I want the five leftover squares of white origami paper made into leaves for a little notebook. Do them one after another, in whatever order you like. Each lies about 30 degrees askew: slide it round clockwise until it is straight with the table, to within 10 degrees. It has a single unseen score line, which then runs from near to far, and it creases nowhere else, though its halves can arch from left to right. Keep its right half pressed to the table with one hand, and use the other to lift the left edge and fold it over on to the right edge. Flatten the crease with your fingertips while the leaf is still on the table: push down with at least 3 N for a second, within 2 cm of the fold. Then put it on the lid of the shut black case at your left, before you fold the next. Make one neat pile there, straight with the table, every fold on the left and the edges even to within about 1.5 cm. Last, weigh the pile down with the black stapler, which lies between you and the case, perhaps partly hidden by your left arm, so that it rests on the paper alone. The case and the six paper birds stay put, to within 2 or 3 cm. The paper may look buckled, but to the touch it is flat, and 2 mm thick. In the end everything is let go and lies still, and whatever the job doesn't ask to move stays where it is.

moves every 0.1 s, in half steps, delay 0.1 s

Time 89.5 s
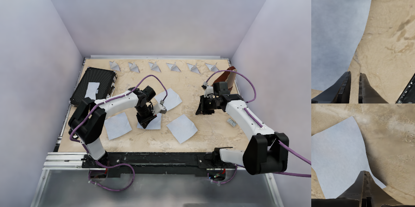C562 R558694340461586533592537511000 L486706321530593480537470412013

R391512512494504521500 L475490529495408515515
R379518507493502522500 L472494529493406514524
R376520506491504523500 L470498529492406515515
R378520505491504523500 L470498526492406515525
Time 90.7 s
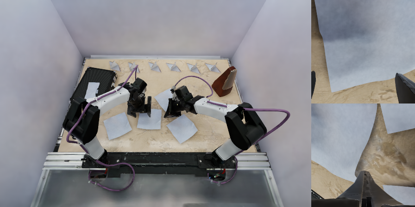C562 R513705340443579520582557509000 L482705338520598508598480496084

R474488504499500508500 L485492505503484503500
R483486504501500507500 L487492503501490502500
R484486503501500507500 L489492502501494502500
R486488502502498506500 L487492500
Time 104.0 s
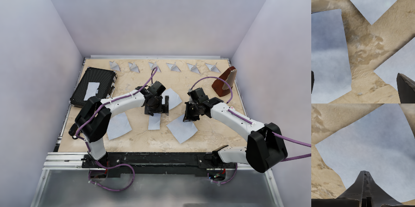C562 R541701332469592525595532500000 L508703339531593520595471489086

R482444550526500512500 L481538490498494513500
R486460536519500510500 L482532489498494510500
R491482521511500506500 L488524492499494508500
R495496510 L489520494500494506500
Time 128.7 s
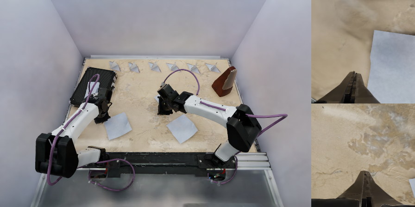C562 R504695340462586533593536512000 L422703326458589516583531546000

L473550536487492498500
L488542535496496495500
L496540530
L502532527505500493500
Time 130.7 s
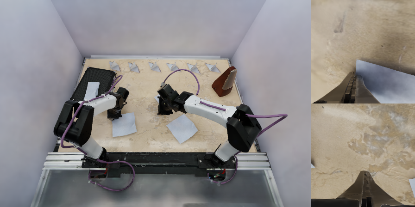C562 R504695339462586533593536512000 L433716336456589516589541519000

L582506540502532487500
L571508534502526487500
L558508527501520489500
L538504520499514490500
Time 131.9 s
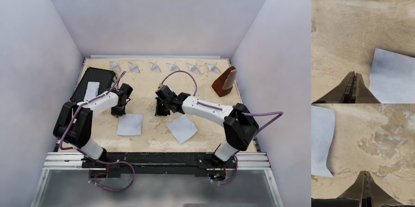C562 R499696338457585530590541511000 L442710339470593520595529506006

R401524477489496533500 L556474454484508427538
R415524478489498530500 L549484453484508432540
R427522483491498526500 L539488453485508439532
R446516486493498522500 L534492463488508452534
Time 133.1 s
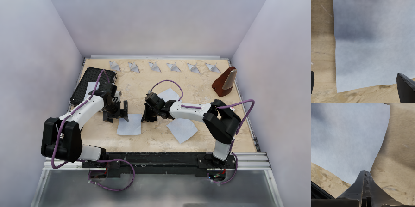C562 R480704332442579521581558509000 L450705330514598511599485506086

R502504499 L504498499
R503506497
R503504497
hold
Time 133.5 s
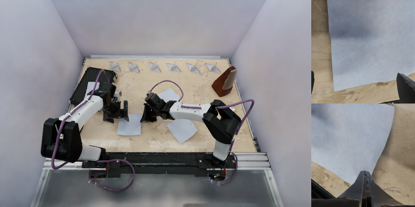C562 R479704332440577521580560510000 L451704329518598510598481505086

hold
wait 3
R494510500495500504500 L500514506495502507500
R487520500492498507500 L502530509492504512500
R487534503491498508500 L507540515489508515500
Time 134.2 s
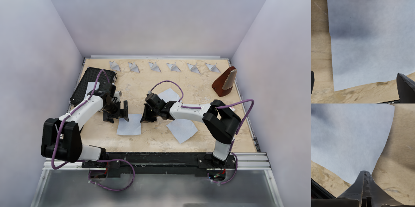C562 R479705332439577520579560510000 L450705329518598509598482505086

R491548505491498505500 L514542522490508513500
R495546504493500504500 L515534527499508508500
R498536507 L511530528504504505500
R501526510 L507526523505502503500
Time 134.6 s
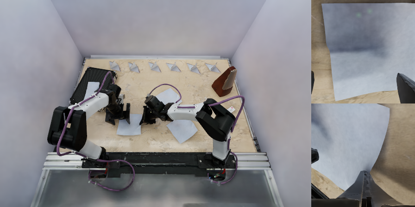C562 R478711330438577516578562508000 L451711328513599500599487503086

R501524510 L504528517
R507526508500502500500 L504528510
R510530505497502497500 L501526504
R512528505 L500522500
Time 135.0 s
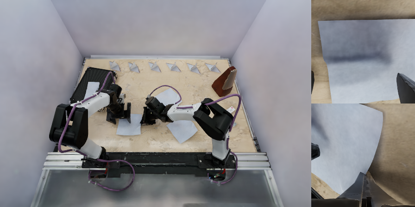C562 R477713330436575516576564509000 L452713330513599501599487503086

R514528504498502494500 L500518500
R517528504496502493500 L501516502
R518528503498502491500 L501516502
R518528503498502491500 L502514499
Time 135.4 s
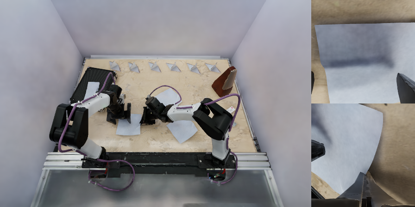C562 R477713330434574516575565509000 L451714330513599502599487503086

R518528503498502491500 L502512499
R517528501498502491500 L502510499
R517526501498502491500 L500510500
R516526500498502491500 L500510500
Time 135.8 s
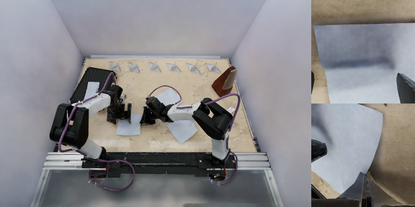C562 R477713330434573515575566509000 L452715330512599502599488501086

R516524500499502490500 L500510500
R516524500498502489500 L500510500
R516524500498502489500 L502510499
R516524500499502490500 L500510500
R516524500499502490500 L500510500
R516524500499502490500 L500510500
R516524500498502489500 L500510500
R516524500499502490500 L500510500
R516524500499502490500 L508504501
R516524500499502490500 L516500500497496500500
R516524500498502489500 L521500500
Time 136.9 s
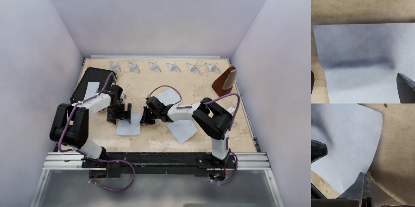C562 R477713331433573514574566509000 L452715330511599502599489501086

R516524500498502489500 L527500501
R516524500498502489500 L533498501
R516524500498502489500 L540496500498496494500
R516524500498502489500 L547496499496498490500
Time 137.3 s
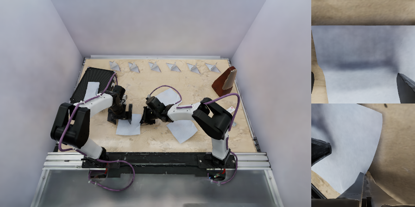C562 R477713331433573514574566509000 L452715330506600503600493501086

R516524500498502489500 L551494501498498486500
R516524500498502489500 L549492502497498479500
R516524500498502489500 L551490504498498473500
R516524500499502490500 L548486504497498466500
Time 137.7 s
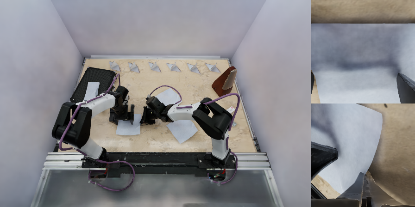C562 R476714331433573514574566509000 L454715329505600502600495500086

R517524498498502489500 L551480504497498457500
R516524500498502489500 L554472501497500447500
R516524500498502489500 L558464500497502439500
R516524500498502489500 L555456500499502432500
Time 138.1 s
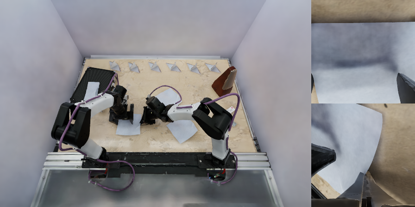C562 R476713331433573514574566509000 L455715330510600501600490501087

R516524500498502489500 L552448500501504428500
R516524500498502489500 L547442499504504425500
R516524500498502489500 L537438500505506429500
R516524500499502490500 L523438502508502435500
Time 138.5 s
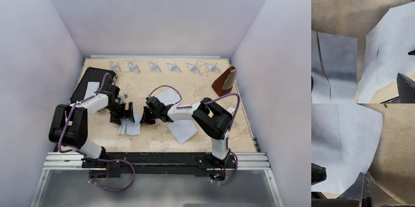C562 R477714331433573514574566508000 L459712329535594499594465503087

R516524500499502490500 L515440505509500440500
R517524498498502489500 L514450501508500454500
R516524500498502489500 L516458500508502469500
R516524500498502489500 L517464498507504478500
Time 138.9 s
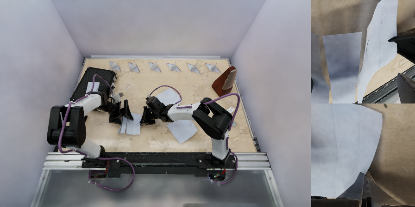C562 R476714331433573514574567508000 L459707330557582501582443506087

R517524498498502489500 L514468498507504483500
R517524498498502489500 L513470500507504486500
R517524498498502489500 L510470499505502488500
R516524500498502489500 L510474499505502490500
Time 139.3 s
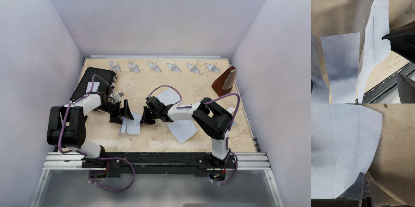C562 R477714331433573514574567508000 L460706330560580502580440504087

R517524498498502489500 L506480498502500493500
R517524498498502489500 L503490497
R517524498498502489500
R516524500498504489500
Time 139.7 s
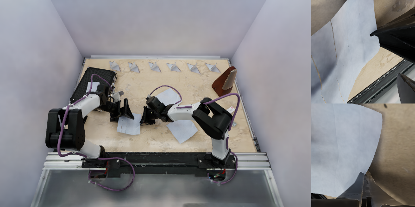C562 R477714331433573514574567508000 L462703330564577503577436502087

R516524500498504489500
R517524498498502489500 L498502504
R517524498498502489500 L498502504
R517524498498502489500 L498502504
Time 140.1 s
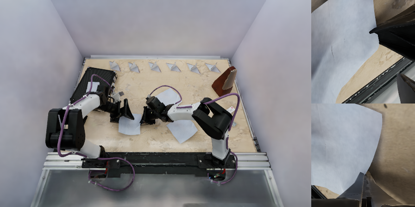C562 R477714331433573514574567508000 L462703329564577502577436502087

R517524498498504489500 L498502504
R516524500498502489500 L498502504
R517524498498502489500 L498502504
R517524498498504489500 L498500504
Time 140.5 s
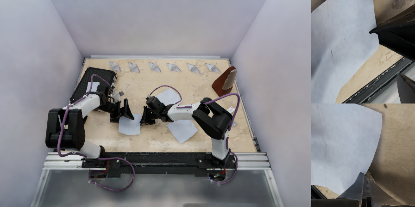C562 R477714331433573514574567508000 L462703329564577502577436502087

R516524500498504489500 L498500504
R516522500498502489500 L498500504
R517524498498502489500
R517524498498502489500
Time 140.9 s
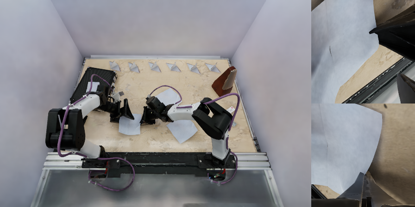C562 R477714331433573514574567508000 L462703330564577503577436502087

R517524498498502489500
R517524498498502489500
R517524498498502489500
R516524500498504489500
R517524498498502489500 L506488498500502484500
R517524498498502489500 L511472498501502467500
R517524498498504489500 L518466503502500459500
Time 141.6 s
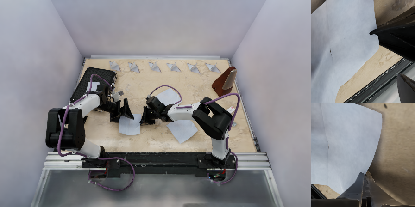C562 R477714331433573514574567508000 L461703330565576503576435503087

R517524498498504489500 L524464506503498455500
R517524498498502489500 L538468507506500464500
R517524498498502489500 L548474506506502471500
R517524498498502489500 L557488501509504479500
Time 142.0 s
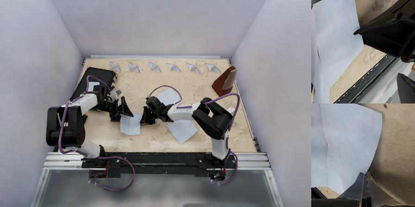C562 R477714331433573514574567508000 L463699332575566505566425506087

R517524498498502489500 L563502493507506483500
R517524498500502487500 L557518483505508488500
R517524498500504487500 L544526483504506489500
R517524498498502489500 L528528489503504492500
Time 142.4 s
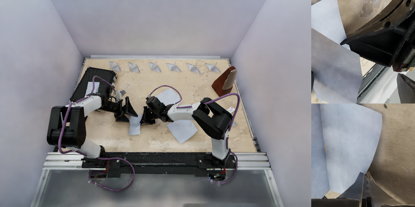C562 R477714331433573514574567508000 L469700332577563505563423504087

R517524498498504489500 L519530489503504495500
R517524498498504489500 L512530487500504494500
R516524497500502487500 L508530485500504494500
R511512498498502489500 L508526485499504496500
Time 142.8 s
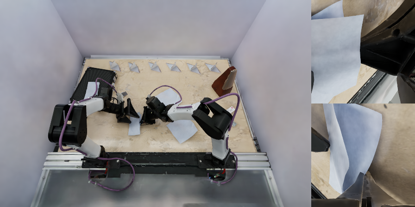C562 R477714331433573514574567508000 L471705332578563505563422504087

R504500499500502487500 L507520483
R510496496498500486500 L507518483500504500500
R516490494498500486500 L507520483500504503500
R554488493500500482500 L504522480498502507500
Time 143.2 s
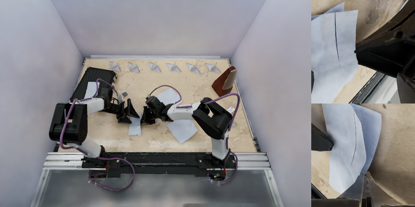C562 R477713331434574514575566508000 L471705332578562505562421504086

R590486491500502476500 L504522478495502510500
R622464503508504467500 L502520477495502515500
R635440516514506461500 L499518474493502522500
R621416527524506463500 L494514484494498536500
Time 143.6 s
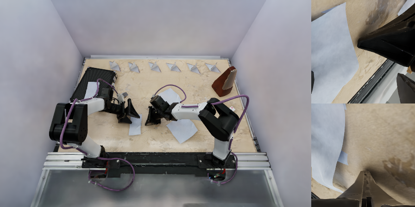C562 R489714331444581515583556505000 L472705332578563505562422506086

R604394532529504470500 L489510494498494549500
R583390532530502480500 L488508495508490567500
R567394532527502485500 L489504496516488576500
R543404532523500493500 L497494497525490578500
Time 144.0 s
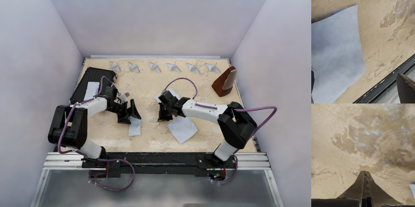C562 R507706335462589525592538506000 L472707331562578505578438507086

R522408531521500500500 L503488503530490575500
R501416526519498507500 L511486509531494560500
R487422522518496511500 L518486511529496549500
R479426518516496515500 L508500512522494531500
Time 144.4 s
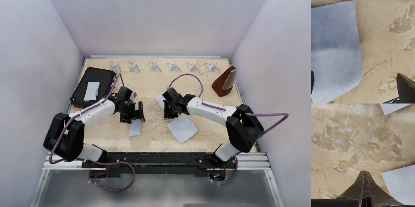C562 R514703336470591528595530506000 L475706329534593514594466498086

R474428519517496517500 L499512511516494518500
R472428519516498518500 L490524506506492510500
R472428519516498518500 L489528502504496507500
R473432518516498518500 L493528498502498506500
